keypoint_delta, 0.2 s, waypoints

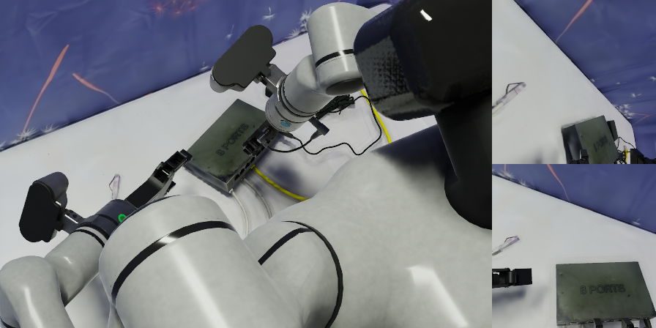R 18 795 508, -25 93 28, 64 -6 77, 27. L -107 796 452, 38 51 77, 47 -83 32, 54. Camera 896, 0 86 51, 100 0 0

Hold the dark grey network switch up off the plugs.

R505502499518506484507509476 L499507503501495499516492500
